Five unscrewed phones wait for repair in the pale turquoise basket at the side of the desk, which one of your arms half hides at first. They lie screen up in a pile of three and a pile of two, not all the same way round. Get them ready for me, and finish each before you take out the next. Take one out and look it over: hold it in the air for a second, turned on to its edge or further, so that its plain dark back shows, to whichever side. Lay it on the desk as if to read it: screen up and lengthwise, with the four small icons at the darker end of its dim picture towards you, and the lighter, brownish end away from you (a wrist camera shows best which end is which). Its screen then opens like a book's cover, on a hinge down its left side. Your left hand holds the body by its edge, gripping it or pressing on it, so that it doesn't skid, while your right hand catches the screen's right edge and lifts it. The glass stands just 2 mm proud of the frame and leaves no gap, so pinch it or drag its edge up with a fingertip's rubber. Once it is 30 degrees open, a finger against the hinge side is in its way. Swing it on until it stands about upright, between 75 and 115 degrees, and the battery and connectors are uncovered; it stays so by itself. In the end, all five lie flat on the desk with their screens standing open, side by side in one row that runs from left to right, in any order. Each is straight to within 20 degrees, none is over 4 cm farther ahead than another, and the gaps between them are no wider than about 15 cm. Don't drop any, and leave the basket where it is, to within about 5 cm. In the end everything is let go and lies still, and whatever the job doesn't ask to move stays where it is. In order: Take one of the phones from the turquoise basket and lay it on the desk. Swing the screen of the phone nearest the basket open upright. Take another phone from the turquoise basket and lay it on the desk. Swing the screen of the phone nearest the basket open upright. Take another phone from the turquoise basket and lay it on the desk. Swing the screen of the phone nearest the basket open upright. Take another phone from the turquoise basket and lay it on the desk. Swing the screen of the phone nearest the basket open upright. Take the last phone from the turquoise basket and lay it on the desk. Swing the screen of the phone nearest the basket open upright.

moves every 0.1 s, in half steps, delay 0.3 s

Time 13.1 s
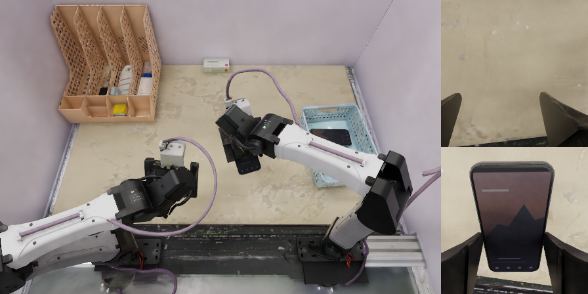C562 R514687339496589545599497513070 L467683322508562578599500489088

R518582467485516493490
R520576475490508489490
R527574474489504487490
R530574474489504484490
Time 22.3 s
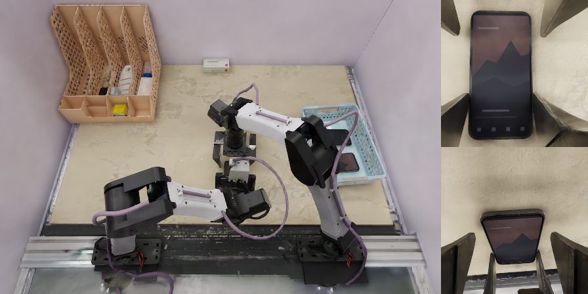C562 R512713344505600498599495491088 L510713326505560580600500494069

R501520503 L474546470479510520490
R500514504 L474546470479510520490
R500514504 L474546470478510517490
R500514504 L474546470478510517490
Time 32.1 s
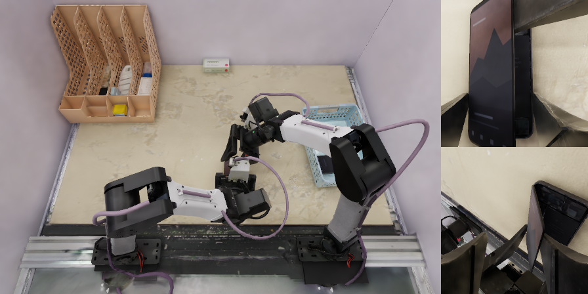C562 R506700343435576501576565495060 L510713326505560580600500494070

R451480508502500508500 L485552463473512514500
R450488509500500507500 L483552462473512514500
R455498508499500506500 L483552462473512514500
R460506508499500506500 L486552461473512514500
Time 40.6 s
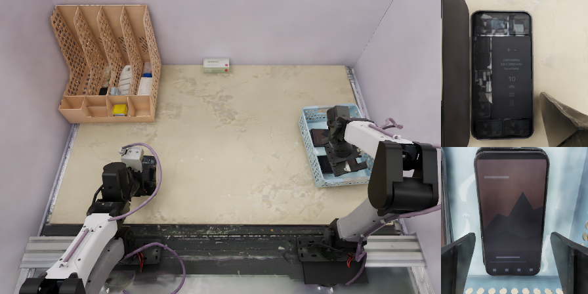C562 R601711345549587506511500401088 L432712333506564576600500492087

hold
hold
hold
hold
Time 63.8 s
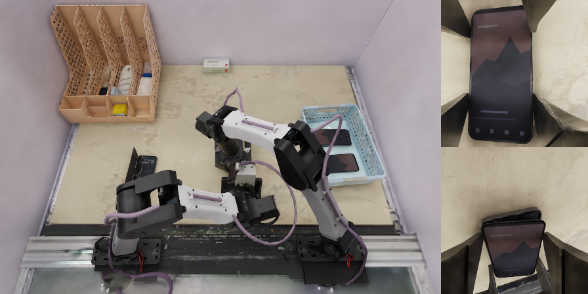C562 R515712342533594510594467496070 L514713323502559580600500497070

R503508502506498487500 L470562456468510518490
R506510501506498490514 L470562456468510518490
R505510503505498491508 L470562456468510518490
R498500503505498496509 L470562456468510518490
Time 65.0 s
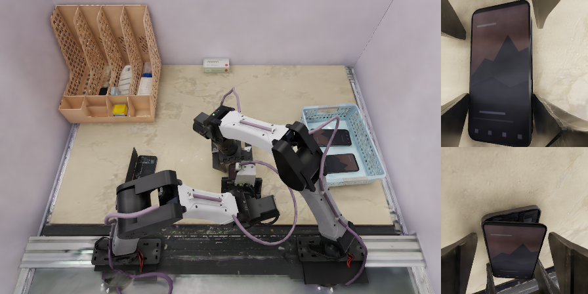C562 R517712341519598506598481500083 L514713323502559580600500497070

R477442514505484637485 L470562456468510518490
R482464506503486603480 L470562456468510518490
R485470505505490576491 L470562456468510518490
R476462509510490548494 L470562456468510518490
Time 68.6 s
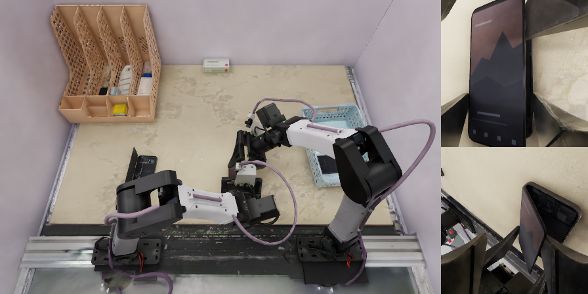C562 R511703339434575498575566498061 L514713323502559580600500497070

R458462512502506504500 L481570451464510513500
R452464513501504505500 L483570452464510513500
R448468513503504507500 L483570452464510513500
R445476513502504508500 L483570452464510513500
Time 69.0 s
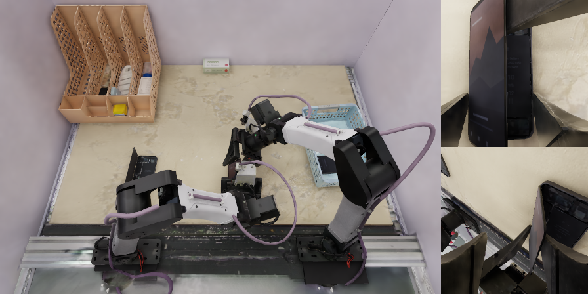C562 R508700339436577498577564498061 L514713323502559580600500497071

R454486514500506507500 L481570451464510513500
R457492516500506507500 L481570451464510513500
R466494514500504507500 L483570452464510513500
R475496515500502507500 L481570451464510513500
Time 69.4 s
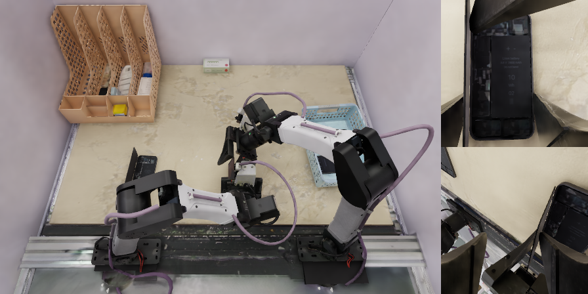C562 R504697339436577500577564499061 L514713323502559580600500497072

R476498516500502507500 L483570452464510513500
R477498514500502507500 L481570451464510513500
R477498514500502507500 L483570452464510513500
R477498514500502507500 L481570451464510513500
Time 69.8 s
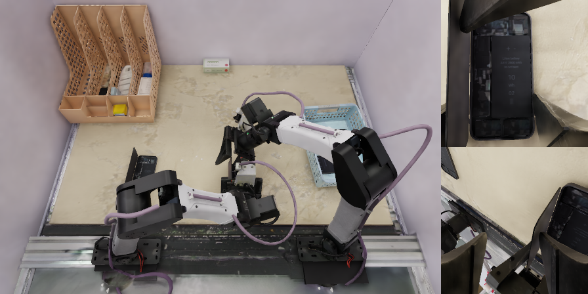C562 R503697339436577500577564499061 L514713323502559580600500497072

R477498514500502507500 L481570451464510513500
R477498514500502507500 L481570451464510513500
R479498515500502507500 L483570452464510513500
R483496513503502507500 L481570451464510513500
R488496512504500505500 L483570452464510513500
R491496511504500505500 L483570452464510513500
R491496511504500505500 L483570452464510513500
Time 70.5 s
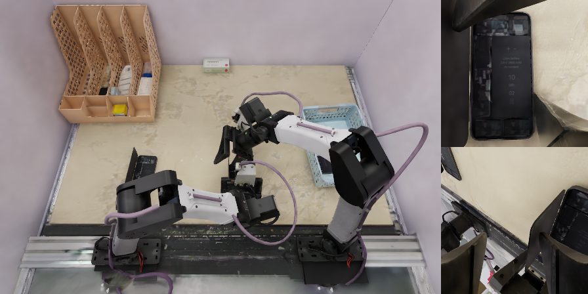C562 R501697339435576499576565497061 L514713323502559580600500498072

R503492514504500505500 L483570452464510513490
R515488518504500505500 L483570452464512513490
R548474529504500505500 L487550464472508511490
R582458538504500505500 L492532474481506507490
R635442552506496501500 L497512486491504504490
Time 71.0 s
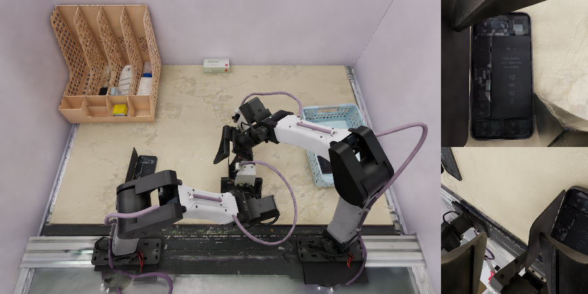C562 R501697339435576499576565497061 L514713323502559580600500498072

R681438545506494494500 L501492498500500500490
R712434533513478487500 L502476497
R723430519520462482500 L502460497
R723442507530440474514 L490444496
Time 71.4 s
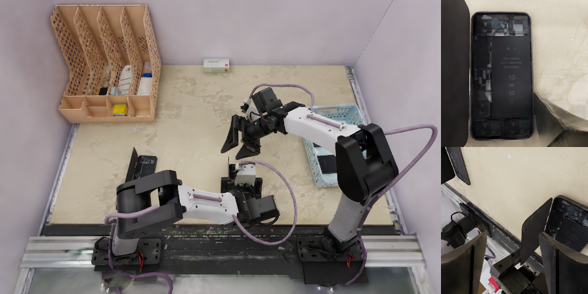C562 R510692349431573503573569498061 L514713323502559580600500498072

R721466494536422468514 L481428500497502498490
R720502485533408461522 L453428504496504495490
R723524479532402456513 L427430509495506492490
R725526480531396453511 L386448515493506496490
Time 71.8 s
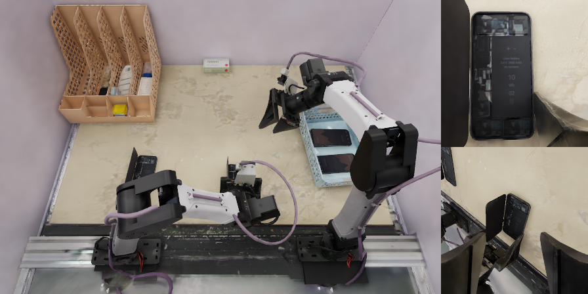C562 R544677367435575515576561525074 L512712322499560580600504498072

R728518484534392453500 L366464524493506496490
R706512478537388450500 L364472527494508494490
R680512469538386449500 L371474524494512491490
R633518455524390456500 L378474524495516490490
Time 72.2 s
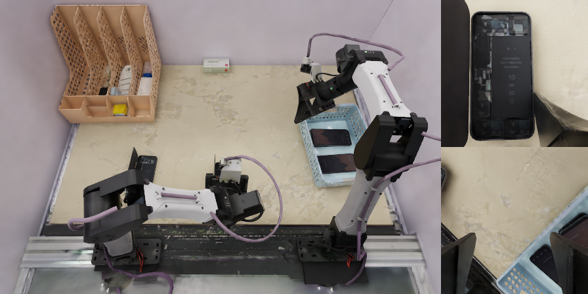C562 R574679375446583513568534565088 L495706323499563578600505497072

R602522457510396464500 L382474524495518490490
R563542454502414471500 L395478523495518492490
R542566451494430475500 L410480520497520493490
R525590440487454483500 L447488514498522496490
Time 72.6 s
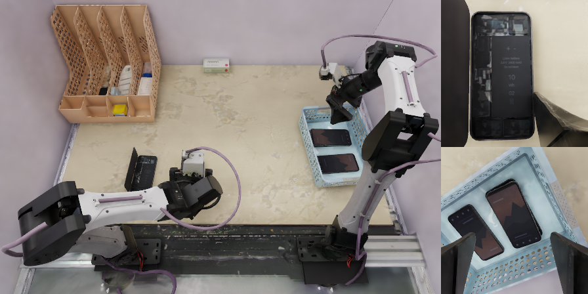C562 R596680379459590514534501594088 L469705326499567574600504498072

R522590445487470487500 L470498510499524497490
R523562458492484490500 L500510507500522496490
R522536464495490490500 L514518508502518492490
R520514463494494491500 L523520512506514490490
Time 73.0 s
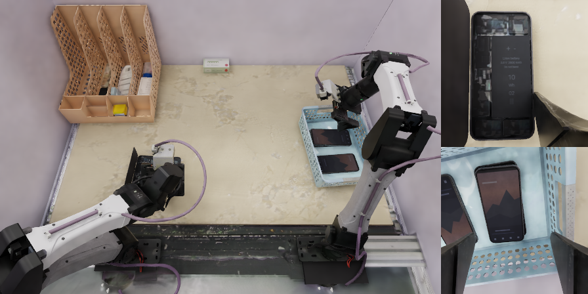C562 R599691377463593504510500600088 L455704328499569573600504497072

R517504457488494493500 L526518518510510487490
R514496450487496494500 L525524517509510489490
R514494446484496495500 L519530511505508491490
R514494443484498495500 L515528507504508493490
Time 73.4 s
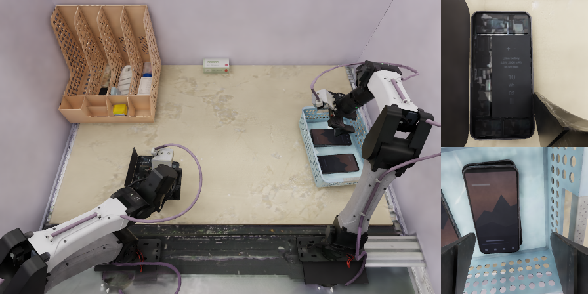C562 R600698379465593506506495600088 L453710327502570571600505492072

R512494442483498494500 L512520503501508494490
R509492447484498495500 L508516498500508496490
R507488458488498497500 L502516492497508498490
R504488467489500498500 L501516491495508501490
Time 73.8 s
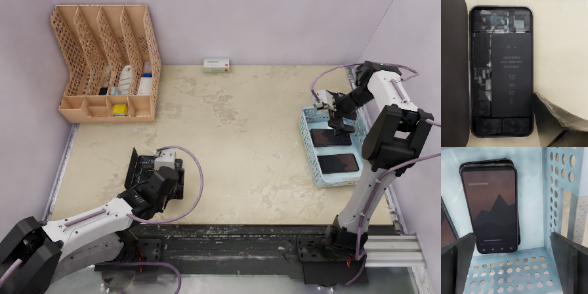C562 R600699379465594506504495600088 L455713329504568574600502492072

R502496473490500501500 L498514487495508501490
R499504483492500502500 L498514487495508501490
R496506491 L498514487493508503490
R497506498 L497514486493506503490
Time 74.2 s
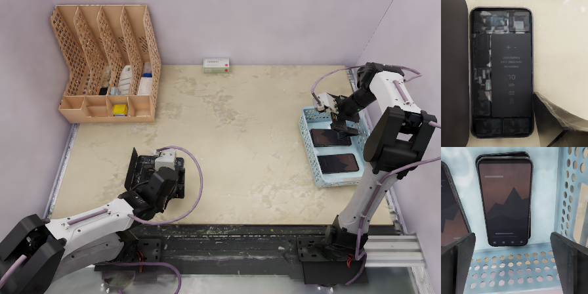C562 R601697374468595502503499600088 L456713330506566575600501492072

R499506502 L498514487493506503490
R498506503 L497514486492506502490
R498506503 L497514486493506503490
R498506503 L497514486493506503490
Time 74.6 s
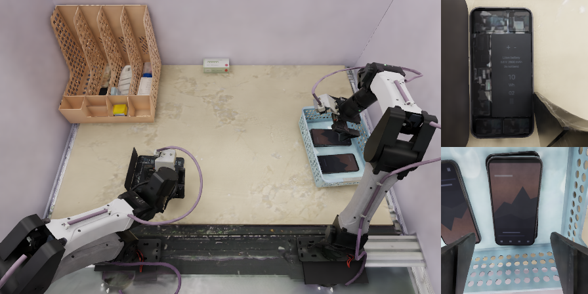C562 R601697372468595499503502600088 L456713330506566575600500491072

R498506503 L497514486493506503490
R498506503 L497514486493506503490
R500506504 L497514486492506502490
R498504503 L497514486492506502490
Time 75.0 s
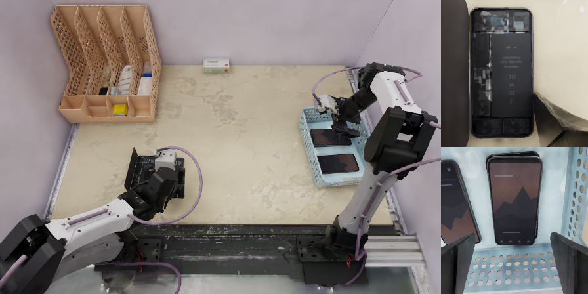C562 R601697372468595499503502600088 L456713330507566575600500491072

R498504503 L497514486492506502490
R498504503 L497514486493504503490
R500504504 L497514486493504503490
R500504504 L497514486493504503490
R498504503 L497514486493504503490
R500502504 L497514486493504503490
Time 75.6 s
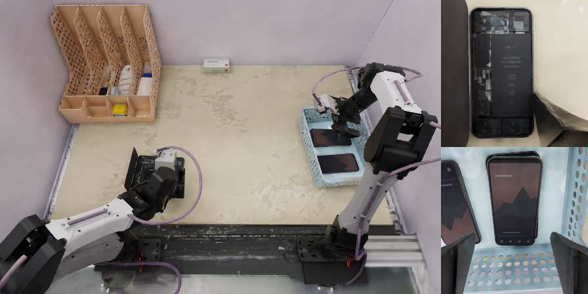C562 R601697372468595499503502600088 L456713330507566575600500490072

L497514486493504503490
L497514486493504503490
R500498504 L497514486493504503490
R500498504 L497514486493504503490
R500498504 L497514486493504503490
R499498502 L497514486493504503490
L497514486493504503490
L497514486493504503490
L497514486493504503490
L497514486493504503490
R502506501 L500504493496502502490
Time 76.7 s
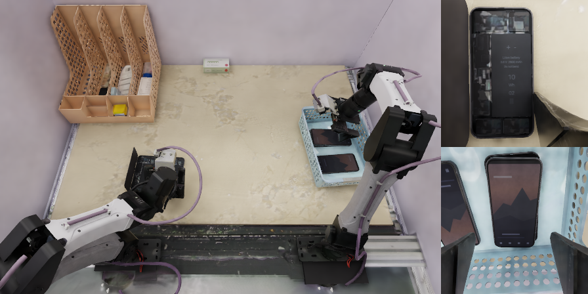C562 R601698373467594499503502600088 L456713330507566575600500490072

R502516504503500499500 L500494500500500500490
R503536502 L500494500
R503554499 L501496498
R501550494 L501496498
R502548497 L502494501500500500517
R504544498 L502492501501500498517
R501546494 L502490504503500499515
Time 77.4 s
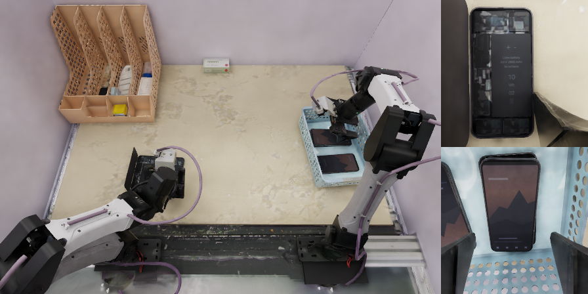C562 R601703373467595501503500600088 L456713330507566575600500490072

R501544491 L505490503
R501536491 L507486507504500498500
R501530491 L510480511506500494500
R501524491 L512476515509500494500
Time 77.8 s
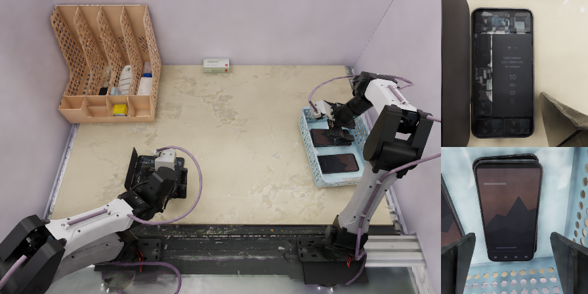C562 R601707374468595501503499600088 L456713330507566575600501491087

R500524488 L513472517510500492500
R498524487 L515468521511500493500
R499522486 L515468521511500493500
R499520486 L515468521511500493500
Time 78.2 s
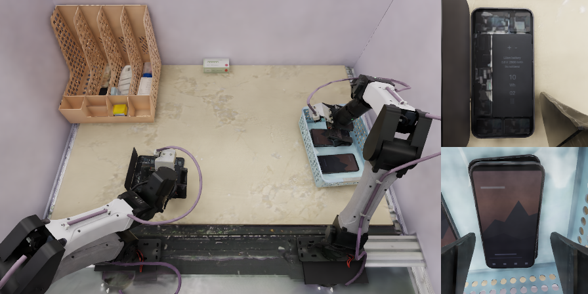C562 R601709374468595502503498600088 L456713330507566575600501491087

R498516487 L515468521512500491500
R498514487495500501500 L515468521511500493500
R499514486495500501500 L514470520510498492500
R498514487495500501500 L515472518510498492500
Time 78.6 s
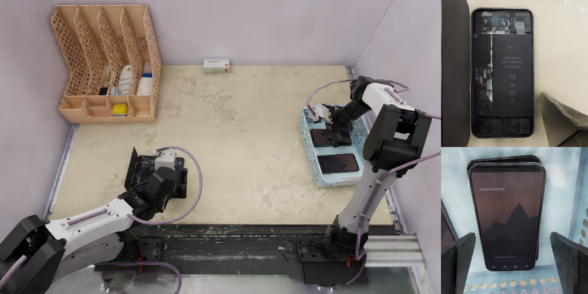C562 R601710374468595503503498600088 L456713330507566575600501490087

R501510491 L512478515509498494500
R502504497 L506488509506498494500
L502494504
hold
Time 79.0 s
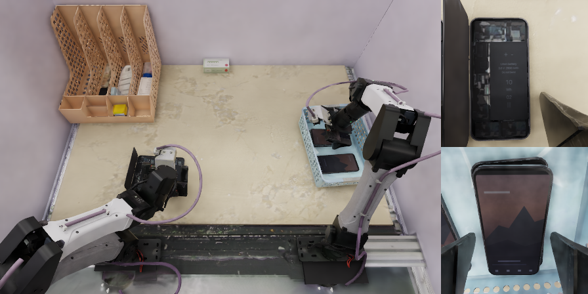C562 R601712373467595500503501600088 L457710332508563577600499490087

hold
hold
hold
R500494500
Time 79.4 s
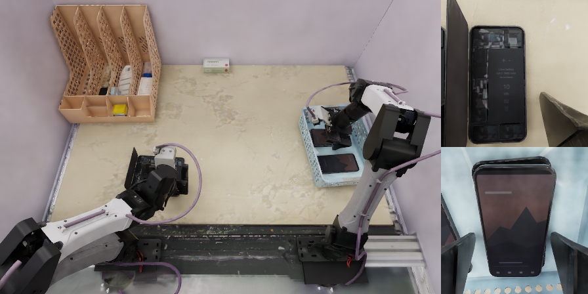C562 R601713372467594500503501600088 L458709333509561579600498491087

R500492500
R500494500
R500494500
R500494500
R500494500
R500494500
R500494500
R500494500
R500494500
R500494500
R500494500
R501494503
R501494503
R502494504
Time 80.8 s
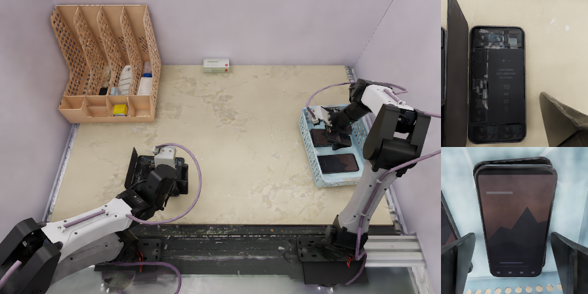C562 R601713372467594500503501600088 L458709333509561579600497491087

R502494504
R501494505
R501494505
R501496505
R501496503
hold
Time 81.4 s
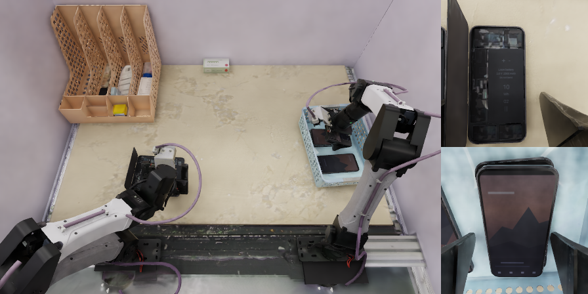C562 R601712372467594500503501600088 L458709333509561579600497491087

hold
R500498500500500500460
R500498500500500500460
R500498500500500500460
R499500497500500500460
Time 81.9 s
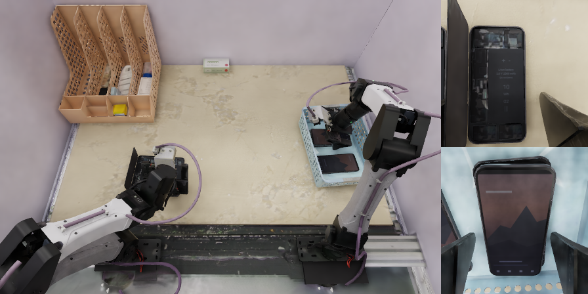C562 R601712372467594500503501600079 L458709333509561579600497491087

R501500498500500500460
R501500498500500500460
R500488500 L501484503
R501476498 L503466507503500499500
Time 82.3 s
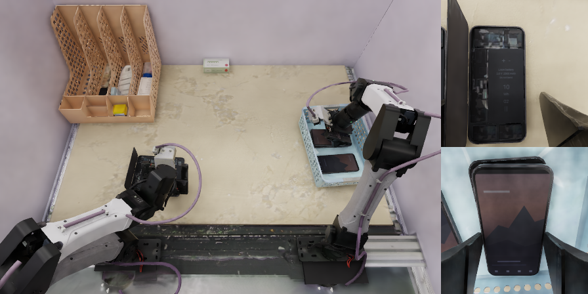C562 R601712373467594500503501600070 L458709333509561579600497491087

R496442484495500501490 L500434504
R493410473489500503490 L498404503
R494380475489500503490 L484386495495500504500
R494362480493500503490 L467390482485502512500
R496360495503502499490 L457414471478502517500
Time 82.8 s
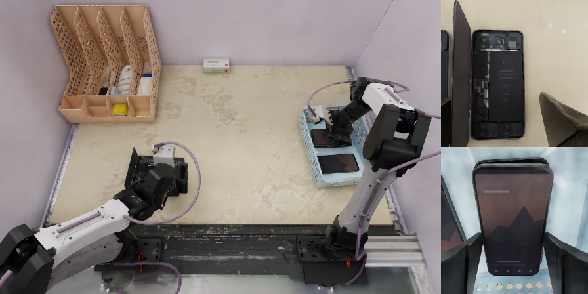C562 R601710372467594498503503600070 L458704333510560580600496491087

R496366502511504497490 L456438461474506519500
R487364525537508492490 L480472455475508518500
R479360546562512486490 L501492456480508514500
R457346551596518481490 L524504456487508511500
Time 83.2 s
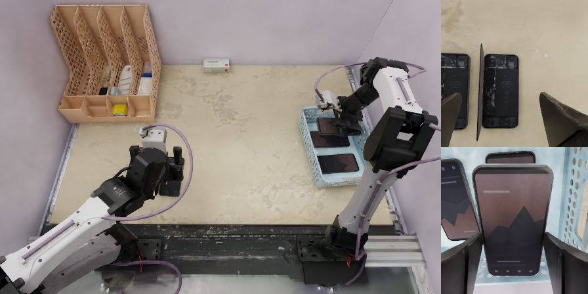C562 R601689374467594500503501600070 L455682334508558581600495493087

R439334561622522476490 L536506461493504507500
R421334557642524474490 L538498469498498503500
R422324567657528474490 L536494475502494501500
R426336563667534476490 L532490478504492500500
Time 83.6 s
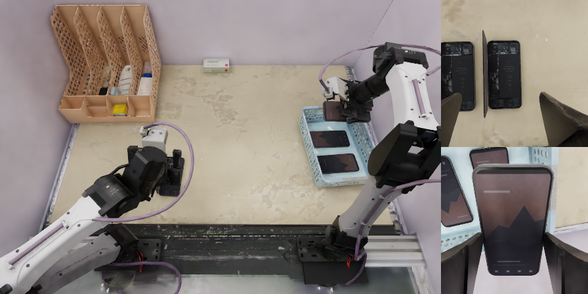C562 R598672374473593525507476597070 L457681329510563577599499488087

R427346551679540480490 L531488479505490499500
R414368525685542484490 L520488486504490500500
R402374496698542487490 L512486496504490500500
R393400484691536490490 L501488503504490500500
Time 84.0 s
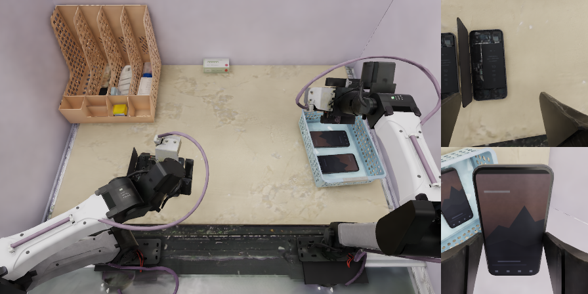C562 R585657373484570569505430572070 L465682323512564576599500484087

R383426469684530490490 L495490504503492502500
R381466465659522489490 L495490504502494501500
R380510462631514489490 L493490503501494503500
R396518451613514492490 L496492502
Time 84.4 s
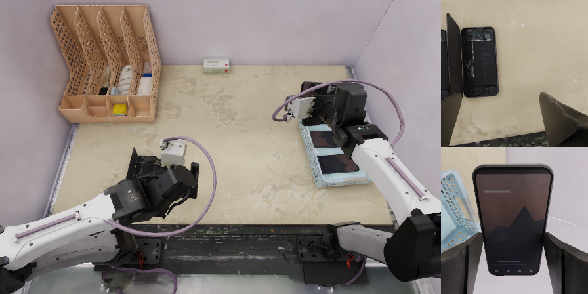C562 R576656380491542591499409542070 L468682322511563577599499486087

R415514439599514495490 L495492504
R436494433589514500490 L496492502
R457468432581514505490 L497496501
R478450437574514510490
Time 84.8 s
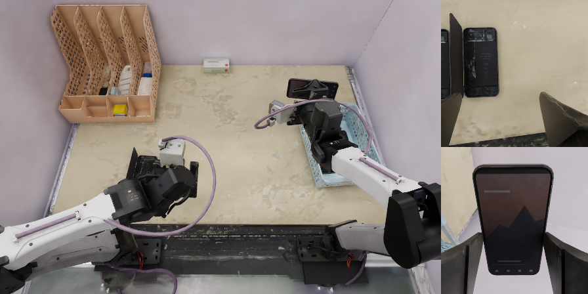C562 R566662383492521597491403521070 L467681322510563577599499488087

R495438447563514512490
R508432460552514515490
R519424476543514517490
R519430484536514517490
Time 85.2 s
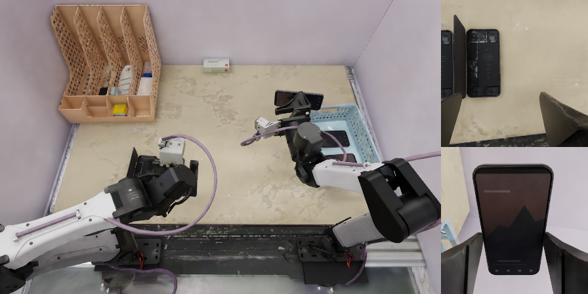C562 R558667378491505599487401504070 L467681322508563577599501489087

R514450485528510512490
R510462487522508511490
R507466488520506510490
R506470490518506509490
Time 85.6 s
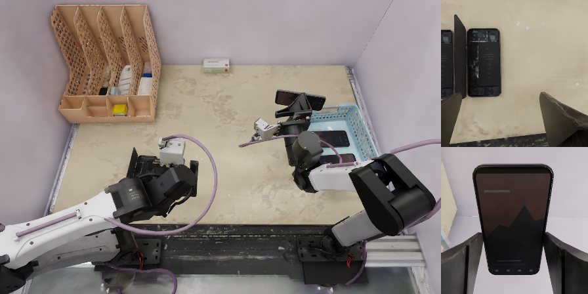C562 R560662376495495600490401494070 L467681322508563577599501489087

R506472490516504508490
R507472493514502508490
R504472493512500507490
R502476497510500506490
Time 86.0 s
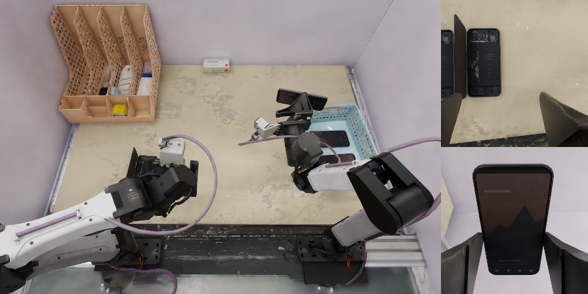C562 R560661376498491600490401491070 L467681322508563577599501489087

R501482498509498505490
R499488497505498503490
R498494499
hold
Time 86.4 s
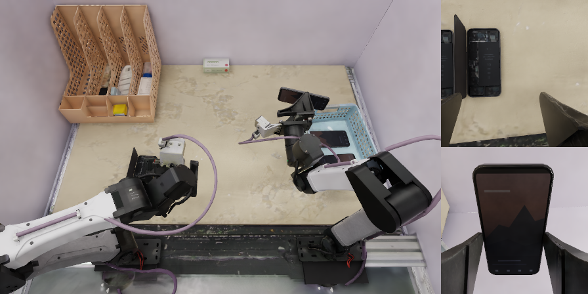C562 R561658375499487599493401487070 L467681322508563577599501489087

hold
hold
R493500496494498506490
R488500488489498510490
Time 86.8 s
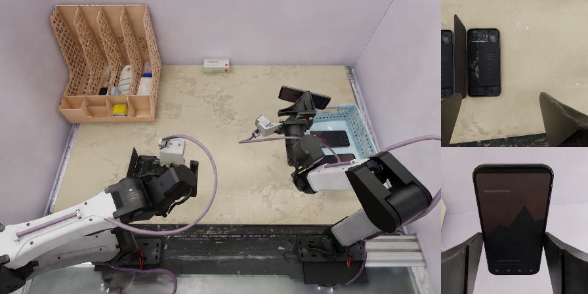C562 R561658375499485599494401485070 L467681322508563577599501489087

R472498473476498528490
R457500460462498543490
R438504444443504563490
R427508435426512579490
R422530424409524587490
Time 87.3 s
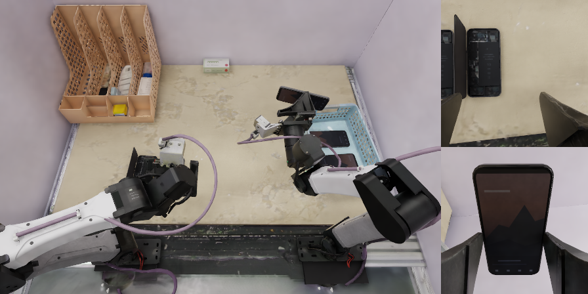C562 R557656371496491599503400491070 L467681322508563577599501489087

R421564410392534593490
R420602390380548598490
R412618371373562605490
R405646356367582606490
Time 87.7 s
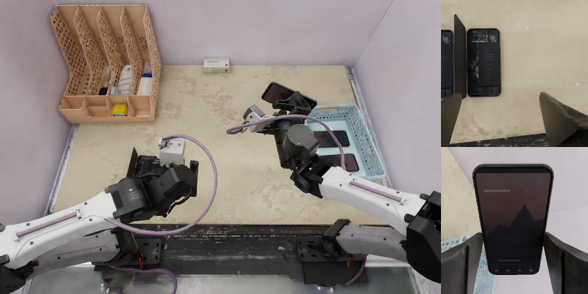C562 R544649365492512599538409514070 L467681322508563577599501489087

R405670341363600606490
R407692331361616598490
R406702323362628592490
R414702330371630576490
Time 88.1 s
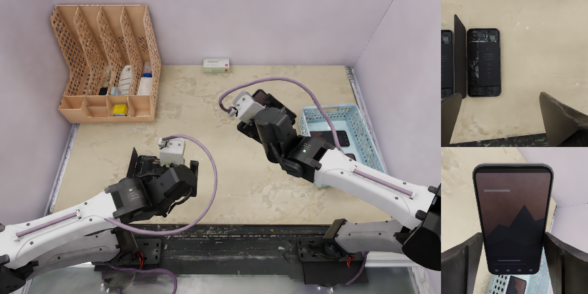C562 R531658357492547588570440538070 L467681322508563577599501489087

R423698338383628562490
R443688362404612542490
R464670389426590525490
R488628424452562510490
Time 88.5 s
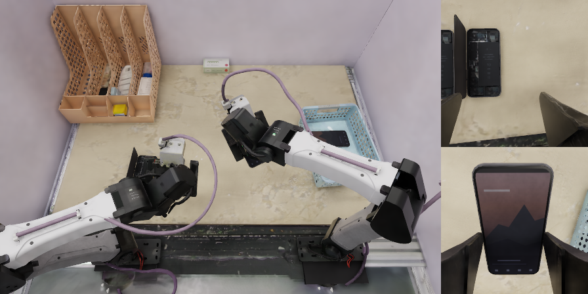C562 R519681343496580559595484527070 L467681322508563577599501489087

R508590453473536502490
R511560474487520499490
R512552484491512495490
R516552486492508490490
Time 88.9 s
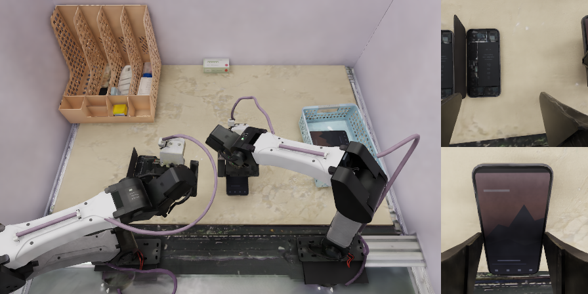C562 R513702331502594533600500495070 L467681322508563577599501489087

R520556486491506488490
R524558484491504488490
R525556482491502488490
R524548484491502488490
